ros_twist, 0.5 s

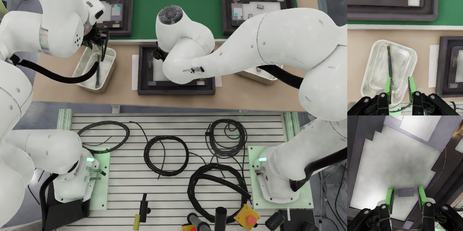R 338 14 35, 0 0 -100, -89 -45 0, 40. L 378 286 159, 17 0 -99, 1 -100 0, 27. Camera -144 10 973, 31 0 -95, 0 -100 0

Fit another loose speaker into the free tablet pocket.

right_twist: {linear: {x: 0.000, y: 0.001, z: 0.003}, angular: {x: 0.00, y: 0.00, z: 0.00}}
right_gripper: {position: 0.000}
left_twist: {linear: {x: 0.000, y: 0.000, z: 0.000}, angular: {x: 0.00, y: 0.00, z: 0.00}}
left_gripper: {position: 0.027}
